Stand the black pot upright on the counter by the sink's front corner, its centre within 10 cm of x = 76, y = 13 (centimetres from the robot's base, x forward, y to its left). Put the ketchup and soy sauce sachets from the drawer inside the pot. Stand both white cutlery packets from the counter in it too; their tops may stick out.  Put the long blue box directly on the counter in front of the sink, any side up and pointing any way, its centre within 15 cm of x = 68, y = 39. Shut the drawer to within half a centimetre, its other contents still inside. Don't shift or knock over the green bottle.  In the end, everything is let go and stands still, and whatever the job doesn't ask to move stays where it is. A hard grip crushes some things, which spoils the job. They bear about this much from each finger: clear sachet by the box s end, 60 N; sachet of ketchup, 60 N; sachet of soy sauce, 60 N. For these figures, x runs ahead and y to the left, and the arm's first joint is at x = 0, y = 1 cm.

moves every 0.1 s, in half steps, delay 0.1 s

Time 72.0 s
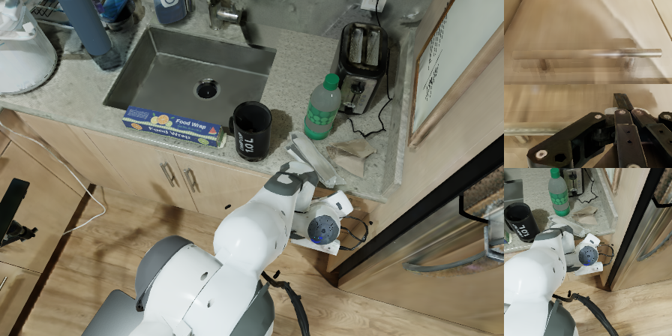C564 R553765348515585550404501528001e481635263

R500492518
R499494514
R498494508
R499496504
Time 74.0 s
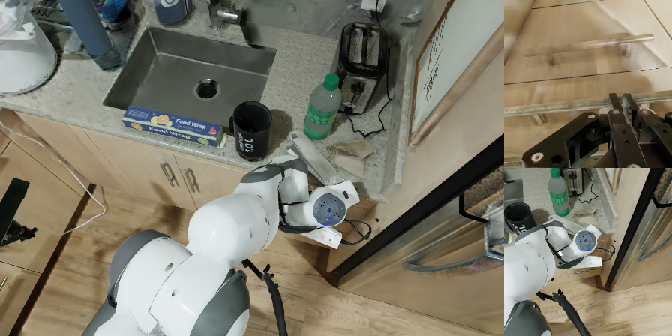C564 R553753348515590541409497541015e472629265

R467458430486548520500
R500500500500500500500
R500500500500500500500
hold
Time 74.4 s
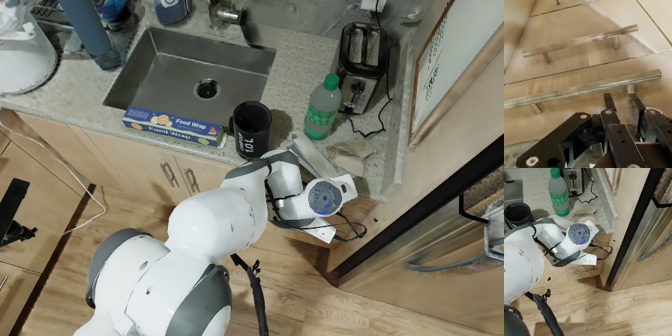C564 R550748349515591539412495547021e467625265

hold
hold
hold
hold
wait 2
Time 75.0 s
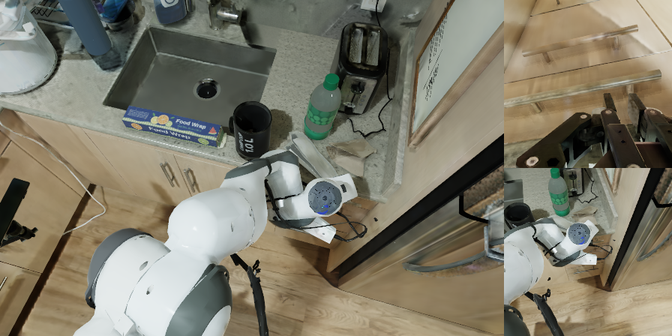C564 R550748349515591539411495546021e467625265

R495502483
R491502463
R486492446498500502500
R482484427495502503500
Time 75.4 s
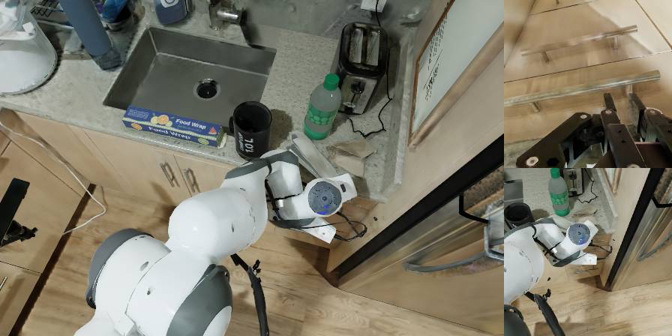C564 R550748349515591539411495545021e467625265

R477452422483508511509
R476424418471510521509
R472408425466522528513
R471406433465534530506
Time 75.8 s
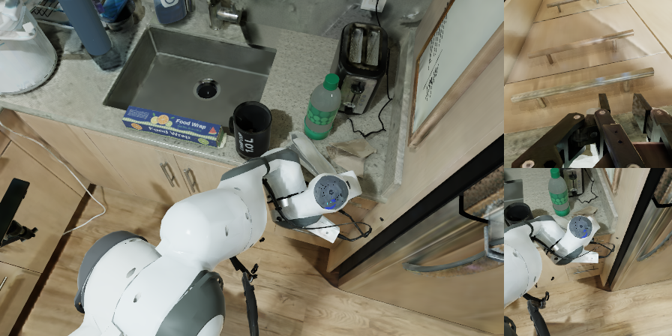C564 R549740346511594533412494547031e464621262

R478420449474554527512
R486436460478570526507
R492454470485580523511
R497464477487586522506
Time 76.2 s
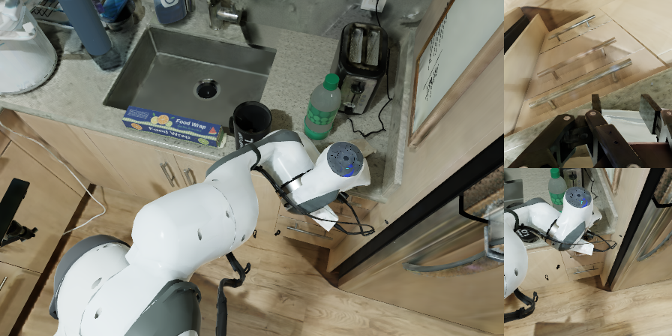C564 R546725344505597522427489567045e459615260

R501474484490590518510
R504480489491592516505
R509490498493594515508e491514516
R511498504493596513500e491520523
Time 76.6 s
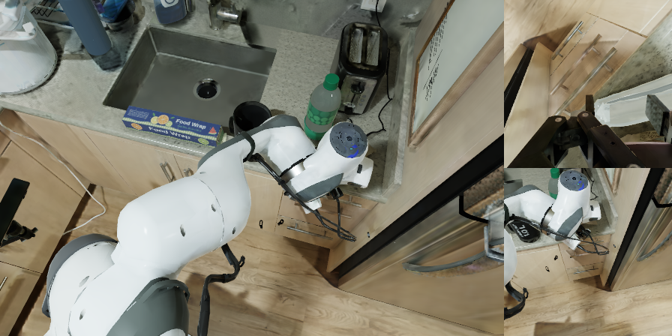C564 R545716346504598520462483591056e456615260

R514506509496598511507
R516508511496598509500
R517510516496598507507
R514510519496598507500
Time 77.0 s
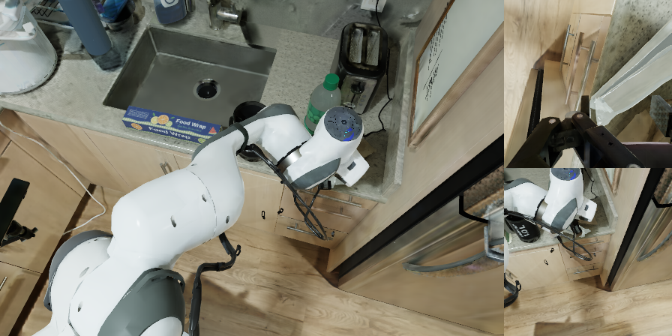C564 R545713352507598519508481598064e454618263

R516510522498600508507
R518510524500600508500
R518510520500592508507
R519510516500584508500
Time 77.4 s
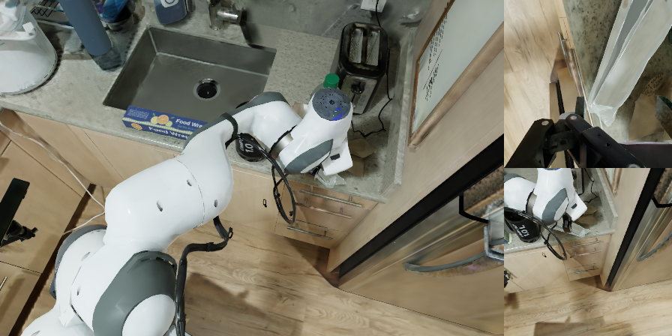C564 R545711359512598516552480583072e452623268

R520514502499558506500
R520516492497536504500
R518518481497522504500e509512506
R515516477497516504500e510504502
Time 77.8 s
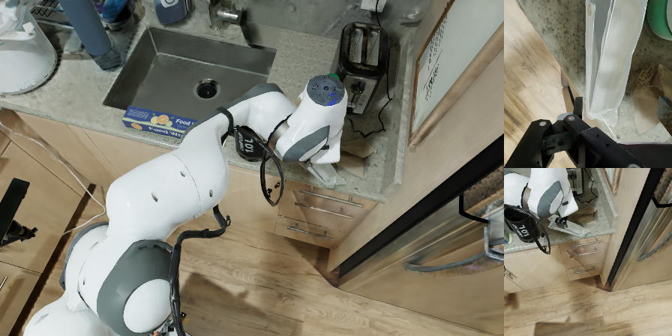C564 R546711363515598514571480567074e451627271

R513516474497512505500
R513514474497510505500
R513514476497506504500
R509512484
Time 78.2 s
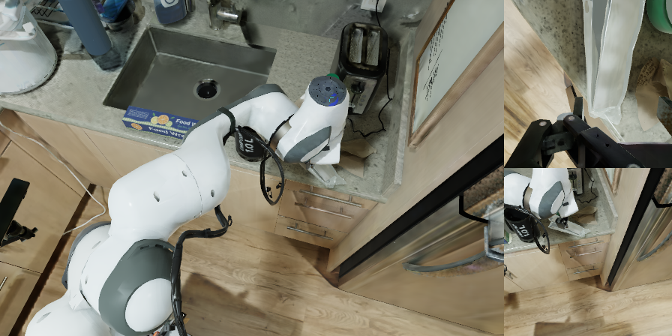C564 R547711362514598513574481564074e452628271

R502508490
R495506497
R492502500
R494500499
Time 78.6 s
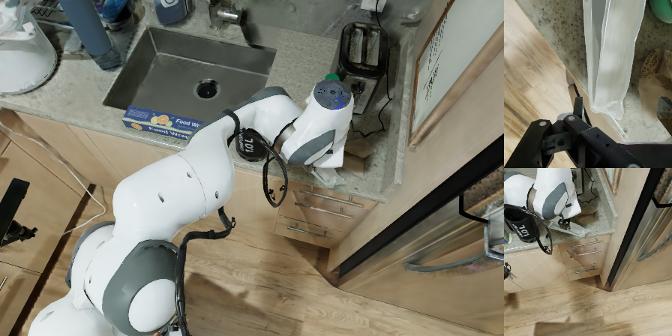C564 R549713360514598512575482563074e453628271

R496498497
R498498498
R499498496
R499498496
R498498498
R498496498
R498496500
R498496500
R498496500
hold
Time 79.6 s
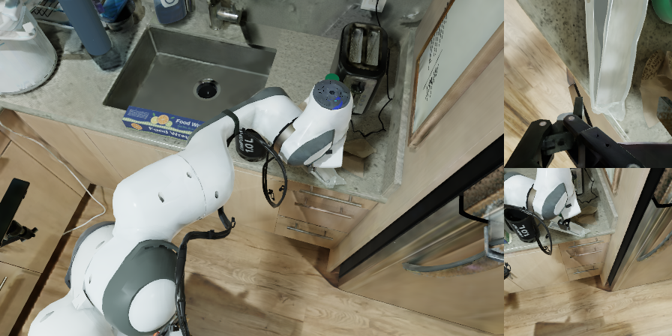C564 R548713360514598511575482563074e453628271

hold
hold
hold
hold
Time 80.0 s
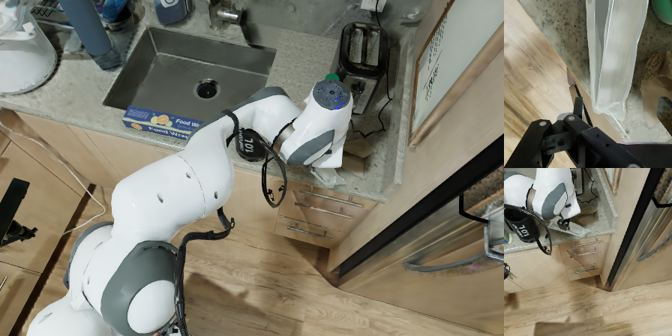C564 R548713360513598512575482563074e453627271

hold
R507528504503500507500
R513556505507500514500
R521582508510500522500
R531598510513498527500
R534596515514498523500
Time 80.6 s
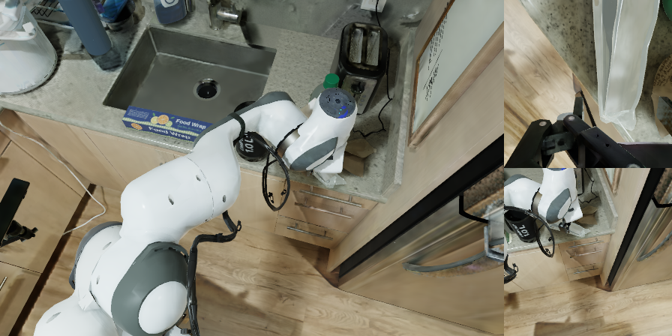C564 R547719359507599513577486562074e456629271

R534588521512498519500
R525570526508496512500
R518556530507496507500
R514546531505496505500
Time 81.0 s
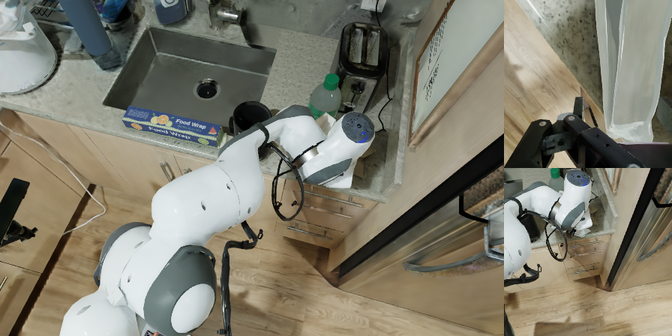C564 R550730358498598518578491562074e463633272

R512544531
R513534525
R516528522
R519520518
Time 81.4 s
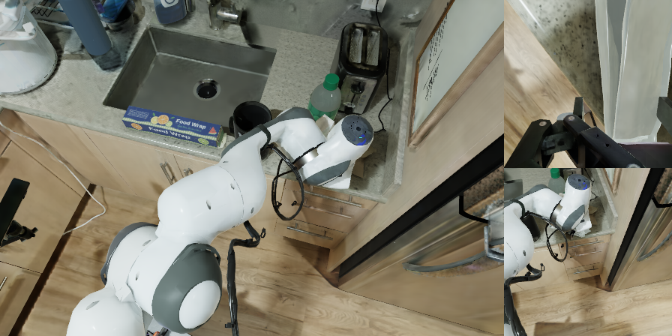C564 R549734360496598518578492562074e464636273

R519518518
R517516518504498501460
R517516516502498500460
R515516515502498500460
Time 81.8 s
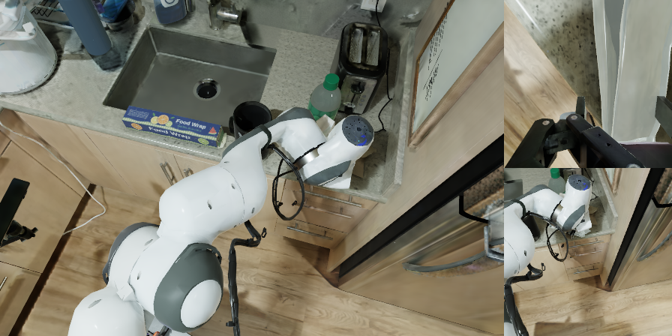C564 R550735360496598519578491562065e465637273

R510510512500498500460
R504504509500498500460
R497504504498498500460
R496504499498498500460
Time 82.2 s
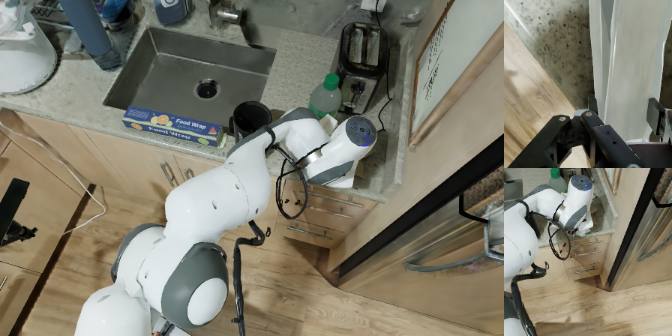C564 R552736362496598520578490562050e467640274

R495504497498500502460
R495504495
R495504495
R495504495
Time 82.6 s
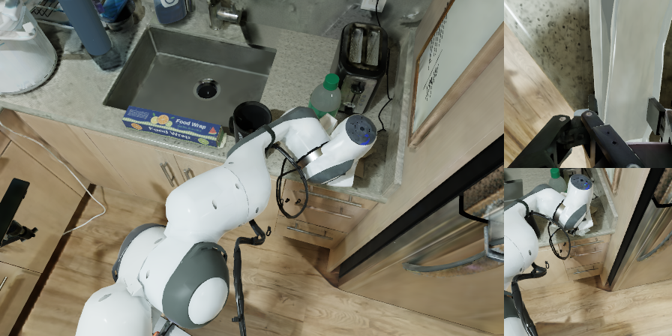C564 R552736363496598520577490563050e467640274

R495504495
R495504495
R495504495
R497504495
R497504495
R497504495
R493482486498500498490
R490460478497498495490
R491434474496496489490
R492408470495492483490
R498364471491486472490
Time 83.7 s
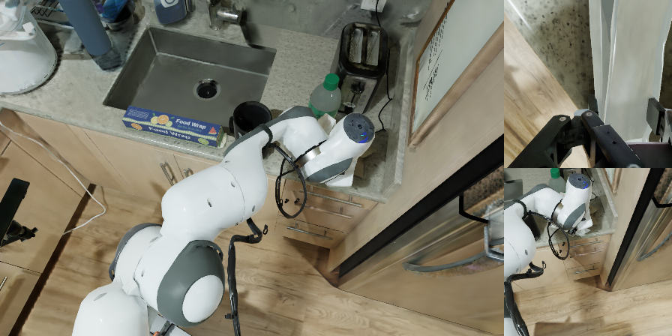C564 R552734361498598517577490564050e464639274

R501332474488480461490
R502312478487476454490
R500306480486474450490
R498312481486474448490
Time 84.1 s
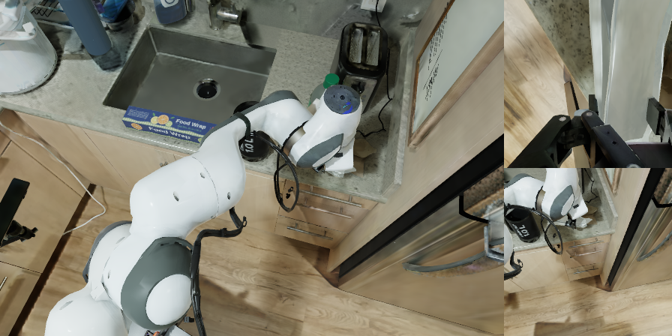C564 R553714360516598509567483572050e456632273

R497318483486472448490e425414450
R493322486486472448490e427418446
R490326488488472449490
R479326494488472447490
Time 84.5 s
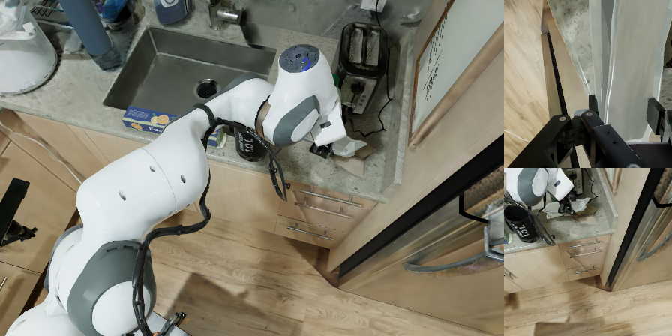C564 R553689359541591502550476583050e444624269

R470330498486470446490
R447346510485468444490
R430362522485466442490
R413392535484466440490
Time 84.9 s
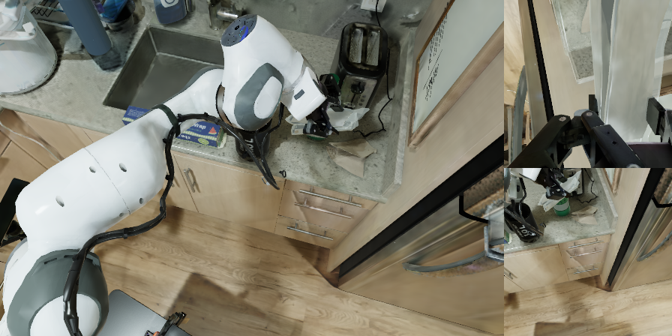C564 R548664361565576501529473592050e431619265

R401414543484466440490
R396436548482466439490e391516474
R395446552482466439490e392532480
R393456554482468439490
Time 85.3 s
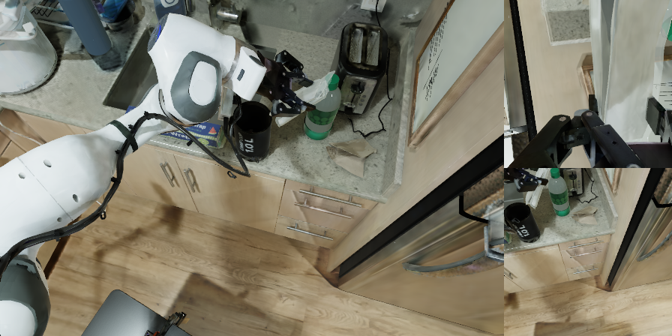C564 R531651368584554506506479597050e414620261

R393460554482468439490
R398472549483470443490
R401482543484472448490
R422500533489478463490
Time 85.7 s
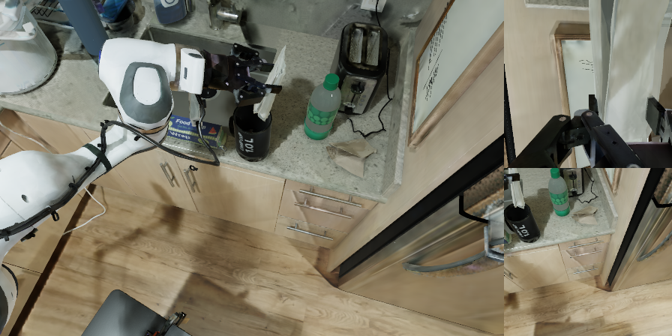C564 R512646376594530515488490599050e399628260

R440512524495484476490
R471510514498490489490
R494500507501492496490
R510492502500492500490
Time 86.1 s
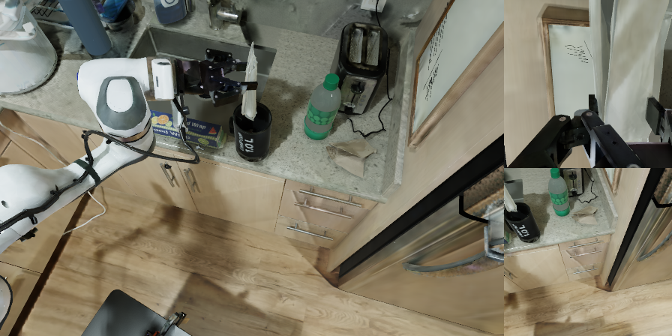C564 R501649380597517519482496598050e391637259

R514490501502492502490
R512494502502492502490
R507498506500492502490
R505502503499494504490
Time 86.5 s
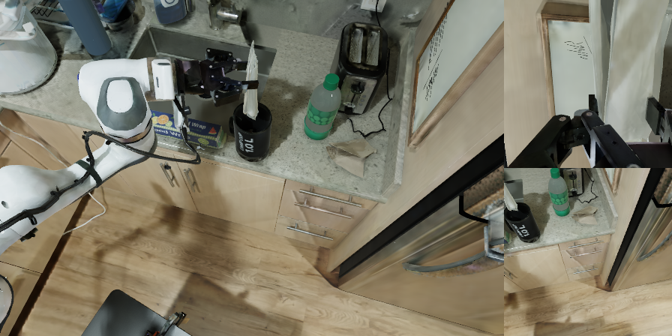C564 R502647380597516519481496598050e390637259

R504502503501494504490
R502502502501496506490
hold
R496504501
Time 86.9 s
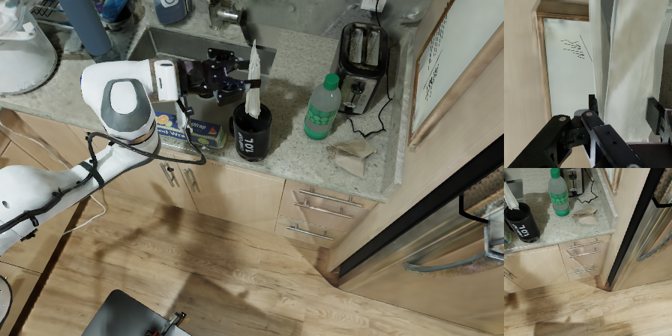C564 R503647380596516521479496598050e391636258

R494508501
R494508501
R496506499
hold
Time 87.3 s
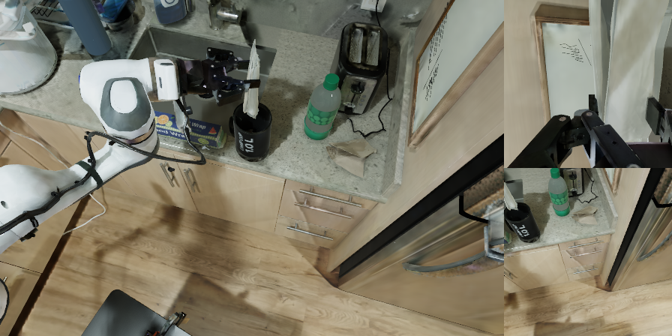C564 R502647380596518522478495597050e391634258

hold
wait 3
R502514498
R505532497
R505548495
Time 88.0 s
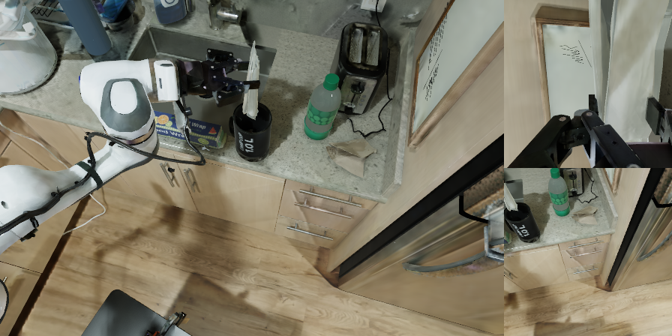C564 R502649380596519522478495598050e391634258

R507556497
R506564499
R505570503503500495490
R505576505504500493490
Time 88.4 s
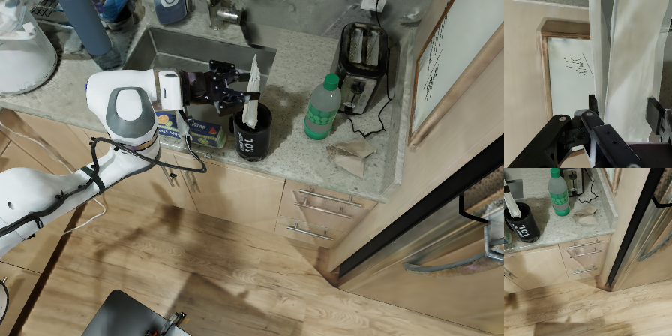C564 R503658379596521521479496598050e390636258

R507580507504498493490
R509582508504498493490
R513584509504498493490
R514572509505500495490
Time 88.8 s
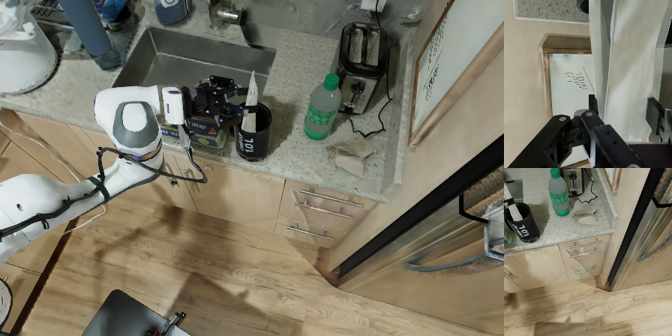C564 R501670379596520521479497598050e389641259

R516560509505500495490
R516550509505500495490
R516544509505500495490
R515530507505500497490
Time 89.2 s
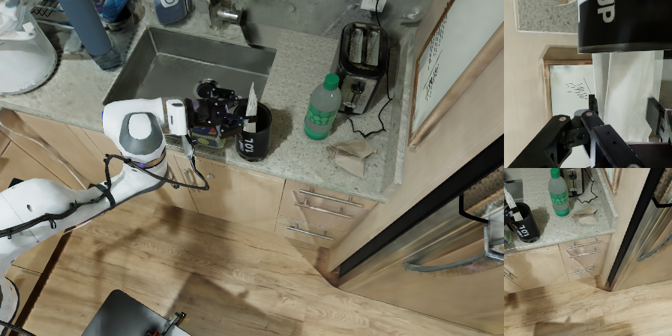C564 R501680379596519521479498598050e388646261

R515518507505500497490
R515510507
R515510507
R515510507
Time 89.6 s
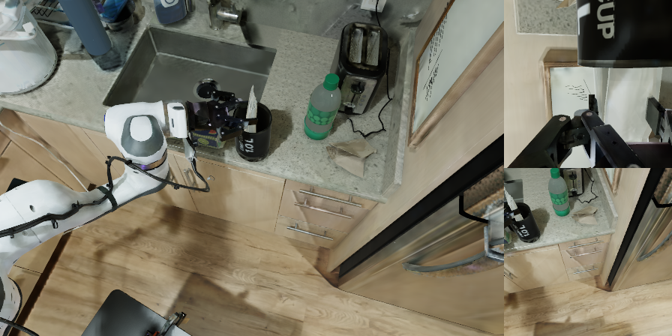C564 R502682379596518521479498598050e387648262

R515510507
R515510507
R513510507
R507510506
R503508505
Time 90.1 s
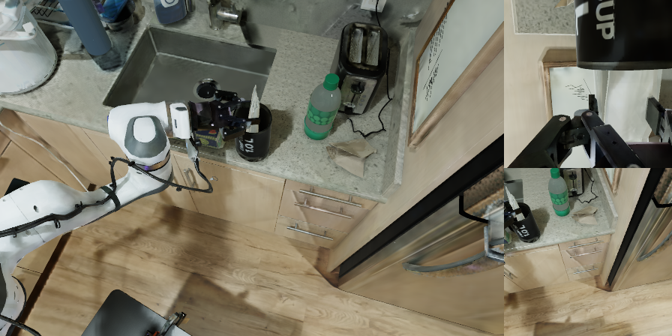C564 R503682379596517521479496598050e387650262

R499508504
R497508504
R498508502
R498508502
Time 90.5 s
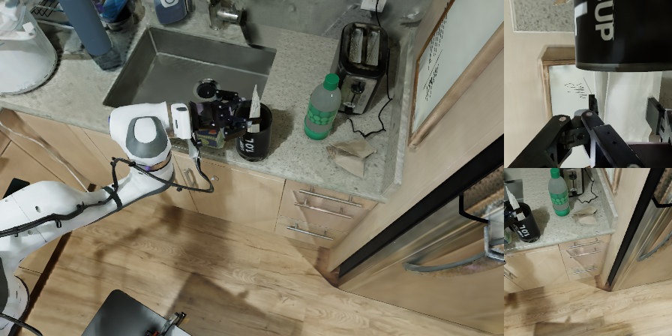C564 R504682379596516521479496598050e387651263

R498508502
R498508502
R498508502
R498508502
R498508502
R498508502499500504539
R498508502499500504539
R498508502499500504539
R498496502500498502530
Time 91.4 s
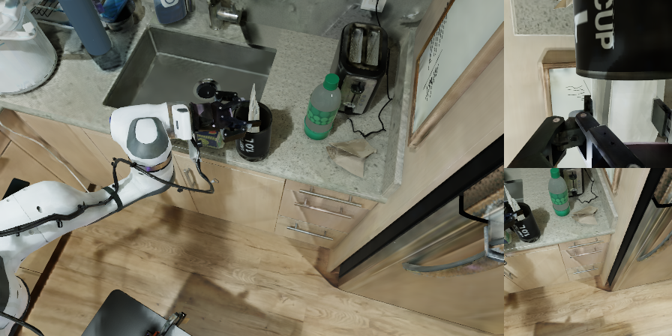C564 R504684379596517521479496598063e387651263

R474472497502498500521
R451462490502500498511
R428450481
R412442472
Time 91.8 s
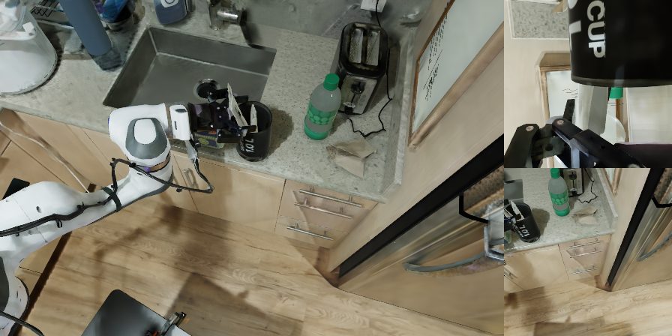C564 R501684381596518523478495597088e386651262

R408428461
R410418453
R424420452496506501500
R437426450493504503500
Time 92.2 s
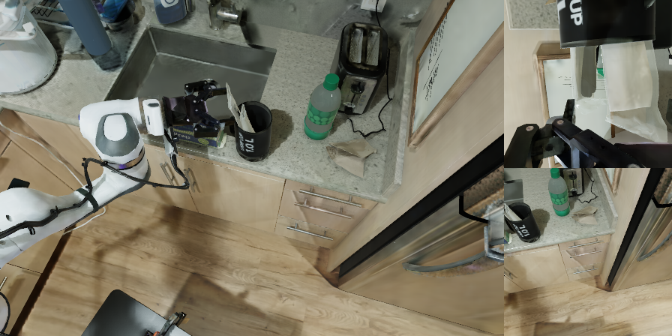C564 R487675380596516524477493597088e381649256

R462450457493504503500
R485468462493504503500
R499484465493506503500
R506488469492506500500
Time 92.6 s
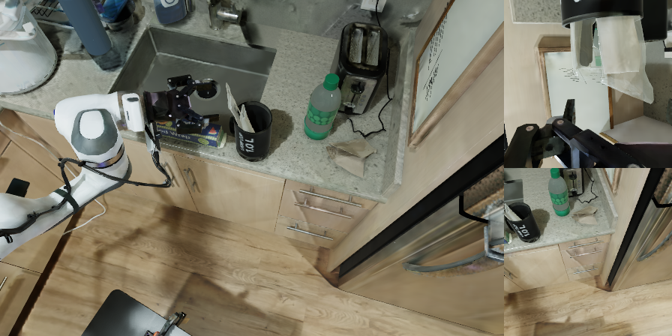C564 R480669378596517524477493597088e379645251

R504488470492506500500
R501486474494504499500
R499486477
R497490483
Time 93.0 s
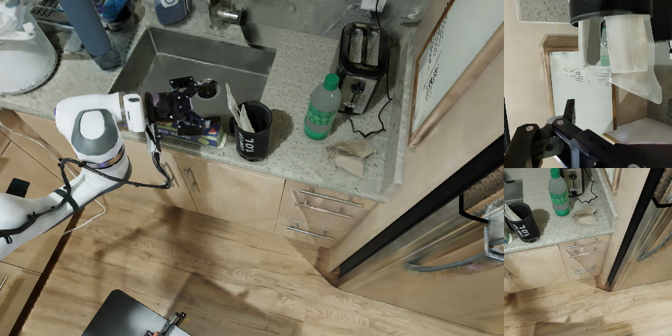C564 R481669376596517522478494597088e379644250

R496494489
R499496496
hold
hold
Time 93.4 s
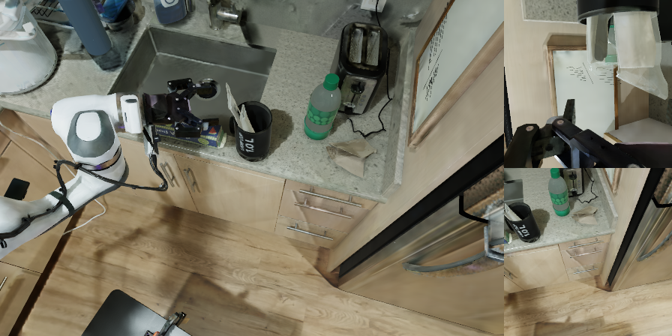C564 R480668374596518522479496598088e378642249

hold
hold
hold
hold
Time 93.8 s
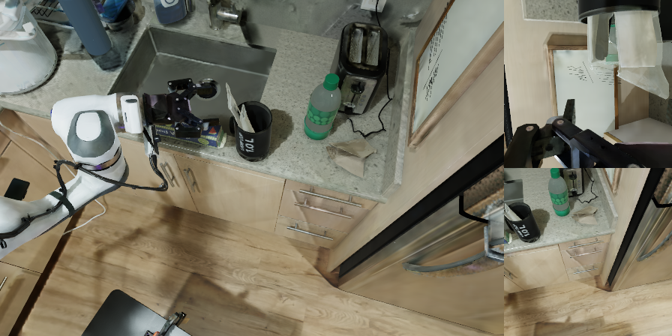C564 R480667374596518522479496598088e378642248

hold
hold
hold
hold
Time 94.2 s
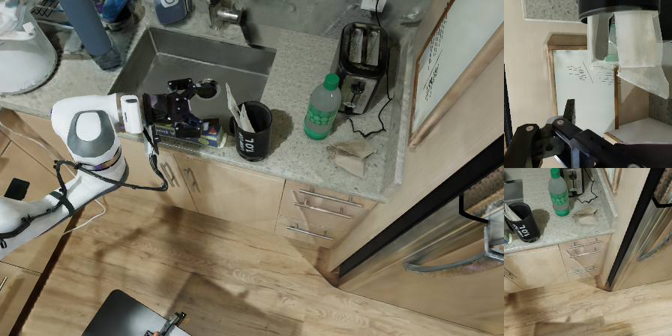C564 R480667374596518522479496598088e378642248

hold
hold
R499500504
R499500504
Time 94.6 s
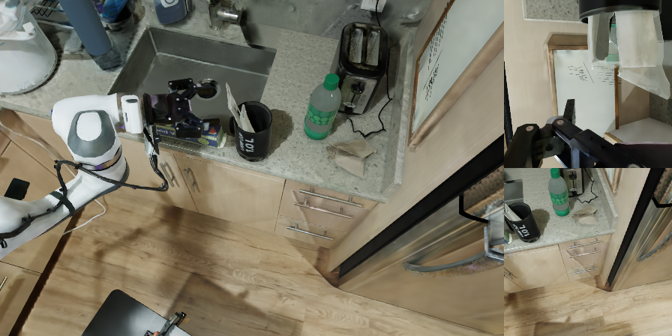C564 R481667374596518521479496598088e378642249

R497500504
R497500504
R499500504
done
